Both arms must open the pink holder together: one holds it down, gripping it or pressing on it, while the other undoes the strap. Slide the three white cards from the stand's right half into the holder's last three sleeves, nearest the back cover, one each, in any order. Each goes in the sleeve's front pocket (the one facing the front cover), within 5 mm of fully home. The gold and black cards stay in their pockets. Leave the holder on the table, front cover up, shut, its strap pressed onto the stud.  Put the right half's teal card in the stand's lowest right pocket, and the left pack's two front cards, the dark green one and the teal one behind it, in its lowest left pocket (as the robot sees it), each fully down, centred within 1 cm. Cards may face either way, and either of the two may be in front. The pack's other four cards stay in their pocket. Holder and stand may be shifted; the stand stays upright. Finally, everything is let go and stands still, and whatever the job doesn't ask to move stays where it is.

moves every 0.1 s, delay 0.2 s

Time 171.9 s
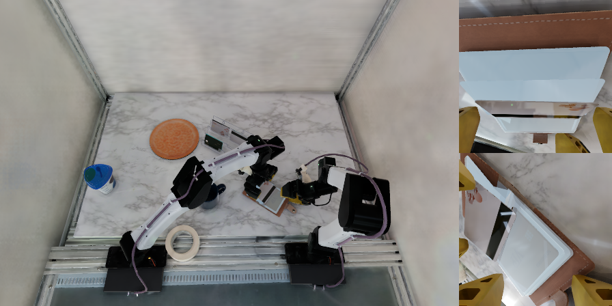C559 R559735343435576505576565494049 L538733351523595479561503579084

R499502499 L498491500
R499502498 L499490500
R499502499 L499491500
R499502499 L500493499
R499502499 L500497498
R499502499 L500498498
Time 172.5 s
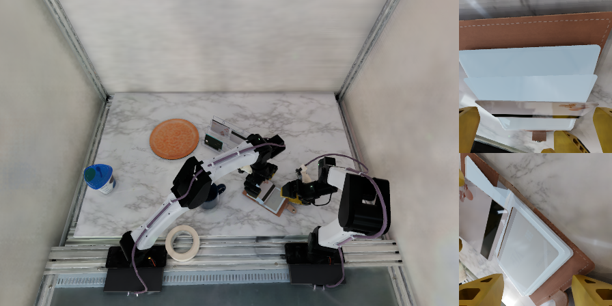C559 R559735343435576505575565494049 L538732352522596480561502579084

R499502498 L501498499
R499502498 L502498499
R499502499 L502498499
R499502499 L502498500
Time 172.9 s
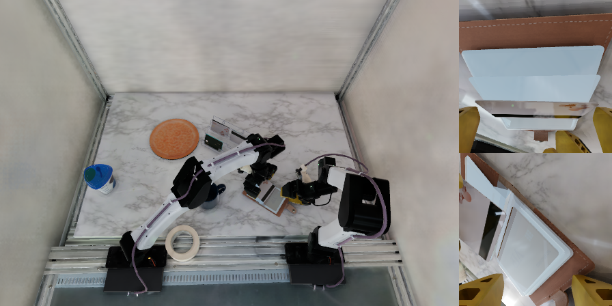C559 R559735343435576505575565494049 L537731352521596480561503579084

R499502498 L502498500
R499502498 L502498500
R499502499 L501499500
R499502499
R499502498 L500498500501500501500
R499502499 L500498500503500503500
R499502498 L499498501505500506500
R499502498 L497501501505500508500
R499502499 L494506498505500511500
R499502499 L491511496504500513500
R499502498 L490512496503499511500
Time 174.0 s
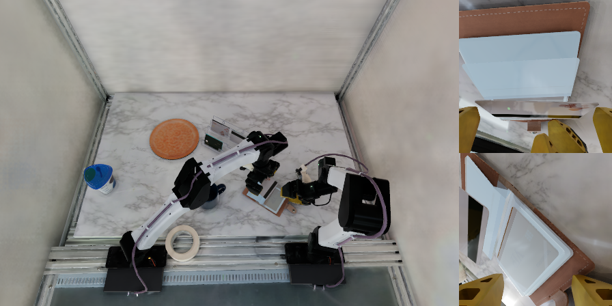C559 R559735343435576505575565494049 L539727353521597485561499579084

R499502499 L490513497502499509500
R499502498 L491513497501499507500
R499502498 L493514497501499506500
R499502499 L494516496500499506500
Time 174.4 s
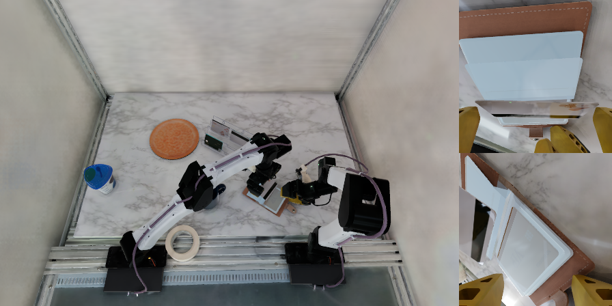C559 R559735343435576505575565494049 L539728353516598487561500579084

R499502499 L496516495500500506500
R499502498 L496515496500500505500
R499502498 L496515496500500505500
R499502498 L496512497500499504500
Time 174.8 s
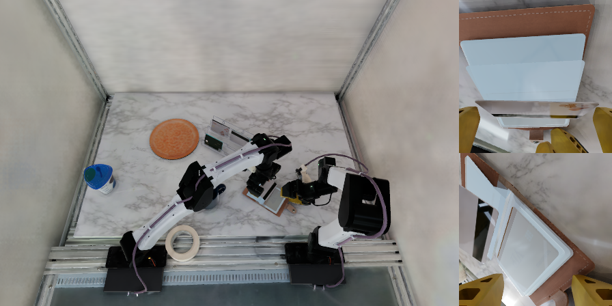C559 R559735343435576505575565494049 L539729352515598487561501579084

R499502498 L496512498500499504500
R499502499 L496512498500500504500
R499502498 L496512498500500504500
R499502498 L496512498500500504500
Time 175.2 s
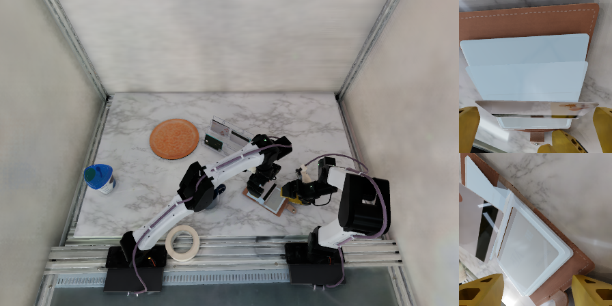C559 R559735343435576505575565494049 L539729352515598487561501579084

R499502498 L496511498500500504500
R499502498 L497508499
R499502499 L498503500
R499502498
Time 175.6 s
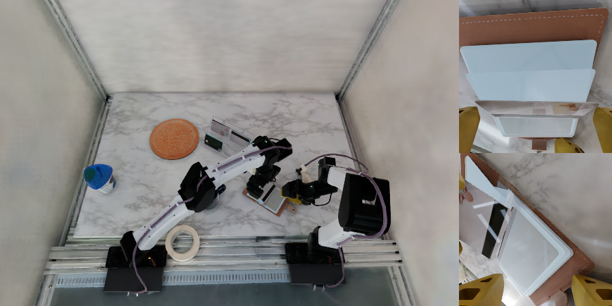C559 R559735343435576505575565494049 L538732352512599487561503579084

R499502498
R499502498
R499502499 L498501500499500499500
R499502498 L498502501
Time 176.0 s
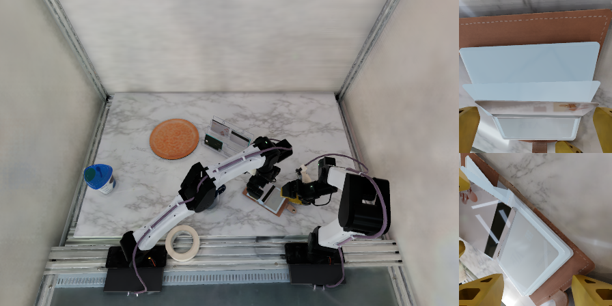C559 R559735343435576505575565494049 L538732352511599487561503579084

R499502498 L498503501498500497500
R499502498 L498501501498500497500
R499502499 L499501500498501497500
R499502498 L499501500498501498500
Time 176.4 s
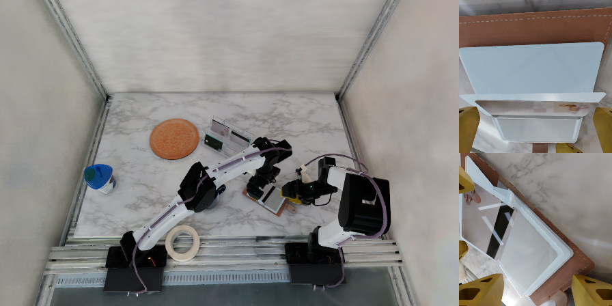C559 R559735343435576505575565494049 L538733351513598487561503580084

R499502499
R499502498
R499502498
R499502498
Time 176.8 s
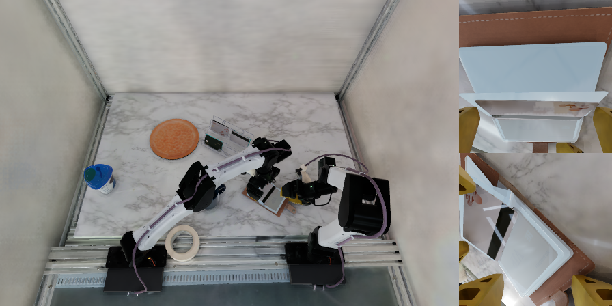C559 R559735343435576505575565494049 L538733351513598486560503580084

R499502498
R499502499
R499502498
R499502498
R499502498 L500501499498501498500
R499502499 L502501498498501497500
R499502498 L503502498497501496500
R499502498 L505502497497501495500
R499502498 L505502496497500495500
R499502498 L506502496498499495500
R499502498 L505502496498498495500
